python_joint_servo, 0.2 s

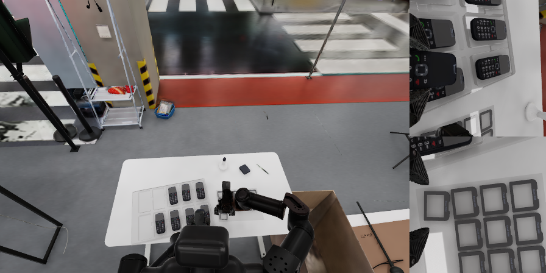R joints -68 -45 92 -103 -147 21 -72, 373 -139 38, 2 -2 -100, -10 -99 2, 62. L joints 1 20 -47 -126 52 41 72, 351 6 63, 71 -3 -70, -4 -100 1, 54. Camera -55 1 1279, 65 -2 -76, -3 -100 1
right.servo_j([-1.179, -0.781, 1.609, -1.789, -2.567, 0.365, -1.262])
right.gripper.move(0.062)
left.servo_j([0.022, 0.343, -0.814, -2.198, 0.913, 0.707, 1.251])
left.gripper.move(0.054)

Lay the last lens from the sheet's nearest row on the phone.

right.servo_j([-1.169, -0.765, 1.616, -1.758, -2.552, 0.368, -1.244])
right.gripper.move(0.063)
left.gripper.move(0.030)
